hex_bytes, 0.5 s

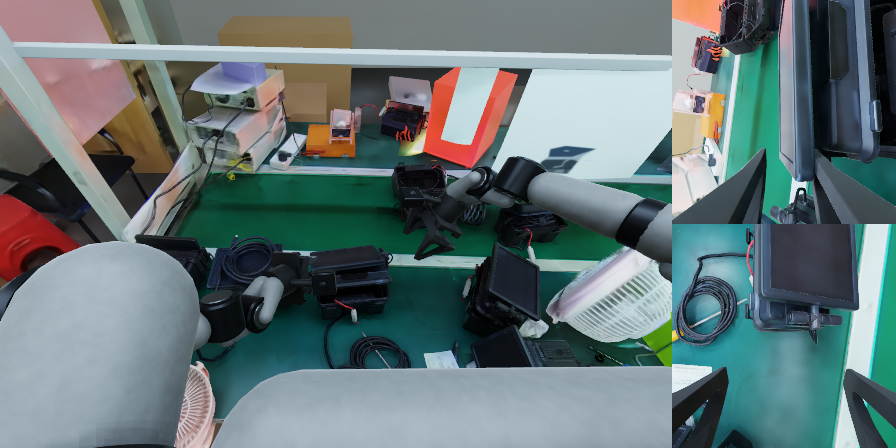R 175 503 432, -51 85 -15, -11 11 99, 79. L -46 539 394, 51 49 70, 10 78 -62, 30. Base. Camera 713, 1 72 70, 100 -1 0

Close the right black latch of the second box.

7FC8057F18037F87FE1C482E7C6670812813805AAD800800800
